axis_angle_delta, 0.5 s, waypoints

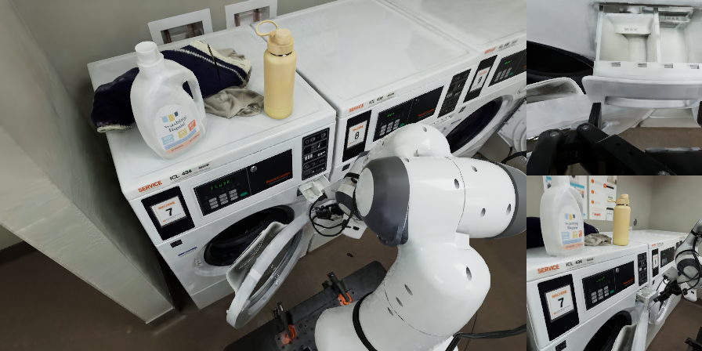R 418 -234 -279, 65 1 -76, 2 -100 1, 88. Camera 34 242 641, 53 -29 -80, -48 -87 0

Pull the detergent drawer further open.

position: 7.2 -0.7 -1.8; rotation: 0.08 0.65 -0.75 1.4; gripper: 8.9
